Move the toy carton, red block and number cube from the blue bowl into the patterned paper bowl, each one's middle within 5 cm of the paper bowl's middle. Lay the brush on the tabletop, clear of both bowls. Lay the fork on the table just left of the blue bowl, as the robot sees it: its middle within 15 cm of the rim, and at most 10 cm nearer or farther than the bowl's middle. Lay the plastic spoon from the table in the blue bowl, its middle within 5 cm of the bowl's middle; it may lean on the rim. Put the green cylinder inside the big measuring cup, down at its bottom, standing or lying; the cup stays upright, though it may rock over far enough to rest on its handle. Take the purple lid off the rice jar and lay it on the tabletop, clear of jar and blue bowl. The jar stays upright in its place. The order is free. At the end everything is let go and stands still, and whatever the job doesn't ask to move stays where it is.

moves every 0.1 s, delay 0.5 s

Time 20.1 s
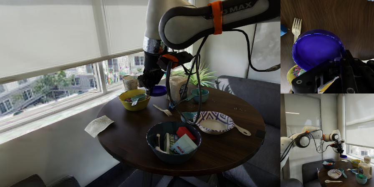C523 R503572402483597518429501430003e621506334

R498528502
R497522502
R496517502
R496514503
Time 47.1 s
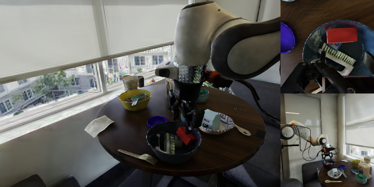C523 R529581366495599514538515409069e643490315

R498501500
R498500500
R498500500
R498500500
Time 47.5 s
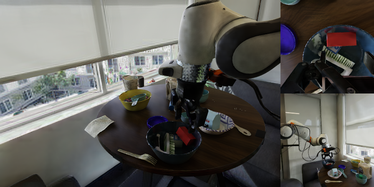C523 R531581366494599515539516409069e644490315

R498500500
R498500500
R498500500
R498500500
R497512502500498501500
R496524504500496501500
R496533505500496501500
R498537506
R498532506
R499526505
R499519504
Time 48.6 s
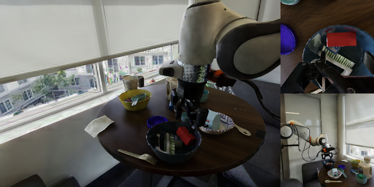C523 R530582366493599515540517410069e644490315

R499515503
R500510503
R501506503
R501504502
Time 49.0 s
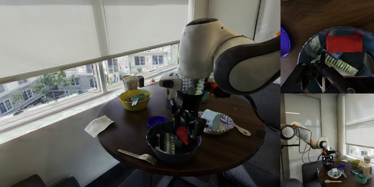C523 R529592367492599514542516410069e642491317

R501503502
R501503502
R501503502
R501503502
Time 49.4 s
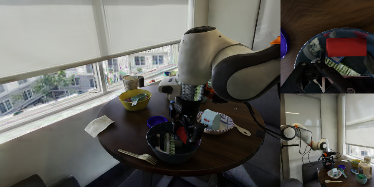C523 R529595368492599514542516411069e640492318

R501503501
hold
hold
hold
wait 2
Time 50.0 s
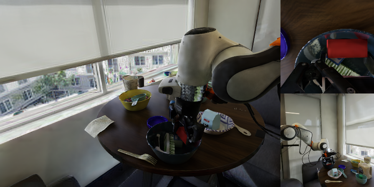C523 R529595368493599515542516411069e640492318

R500499500500500500460
R500499500500500500460
R500499500500500500460
R500499500500500500460
R500484499500500500460
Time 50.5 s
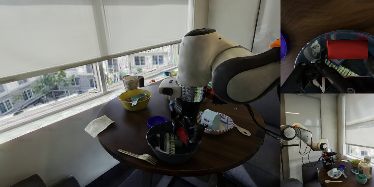C523 R529596368493599515542516411068e640492318

R501469498500500500460
R507447502500500498490
R515430505500500496490
R536443519500498490490
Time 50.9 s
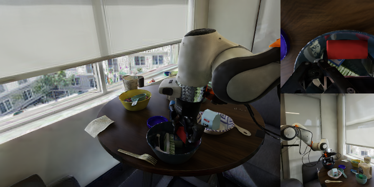C523 R529596368493599515542517411062e640491318

R554463531501497485490
R568486542501496481490
R573500547501496479490
R573505547500496479490
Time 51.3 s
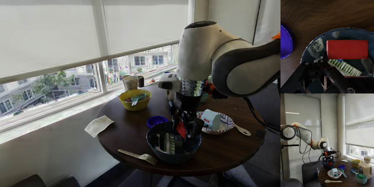C523 R530587370493598516543517411062e642491317

R572505545500496479490
R563507538500496481490
R553509531499496483490
R533507516499498489490
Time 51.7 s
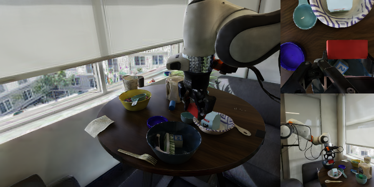C523 R547578382508598518548512413062e647489316

R518504506499499493490
R507500499499500496490
R504498496
R503497496
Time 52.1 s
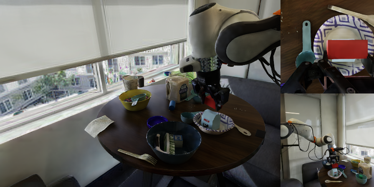C523 R568581397527594521554503416062e648490318

R503497496
R502497497
R500496498
R499496499
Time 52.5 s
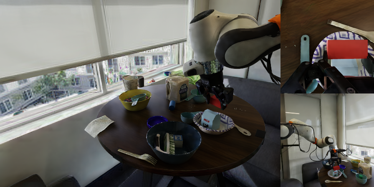C523 R571582399529593520554501416062e647490319

R499497500
R499498500
hold
hold
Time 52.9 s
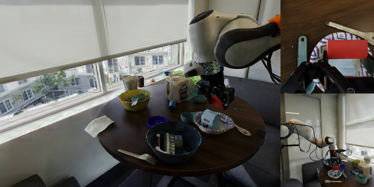C523 R571582398531593520554500416062e647490319

hold
hold
R499507501497500505490
R499514502494500510490
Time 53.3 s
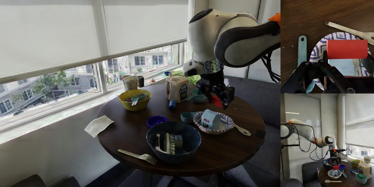C523 R571581398531593520554500416062e647490319

R499525502494500510490
R500535501495500509490
R501537498497500506490
R499536496497500505490
R497531496498500504490
R497526497498501504490
R497521498499501504490
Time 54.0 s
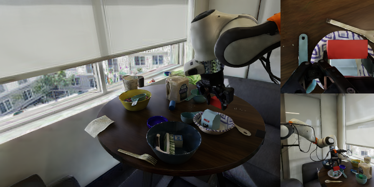C523 R571585399526595517554500416062e647490320

R498518499499502504490
R498513499499502504490
R498510499499502504490
R498508499500502504490
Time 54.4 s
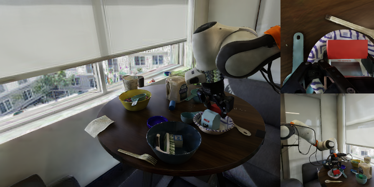C523 R571594398526595516556499417062e646490321

R498507499500502504490
R498507499500502504490
R499507499500502504490
R500506498499502503490
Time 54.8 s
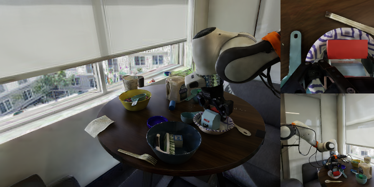C523 R571596398526595515556498417062e646491322

R500504498499502502490
R501501498
hold
hold
